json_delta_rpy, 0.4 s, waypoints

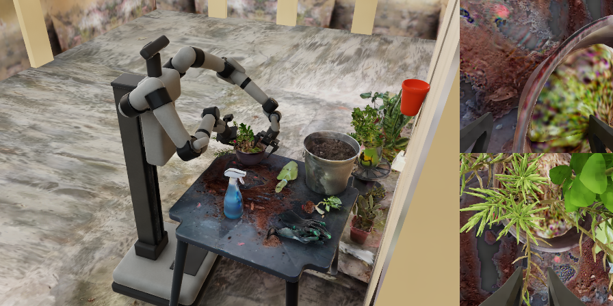R 272 188 163, 32 44 -84, 93 4 38, 21. L 382 280 81, -39 -31 -87, -92 11 37, 80. Camera 807 -1468 1299, -26 78 -56, 95 32 0

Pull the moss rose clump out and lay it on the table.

{"right": {"position": {"x": 0.8, "y": 5.9, "z": -4.3}, "rotation": {"roll": 0.2, "pitch": 0.3, "yaw": 0.3}, "grip": 0.24}, "left": {"position": {"x": -1.4, "y": 0.3, "z": -4.4}, "rotation": {"roll": 0.7, "pitch": -0.4, "yaw": 0.2}}}
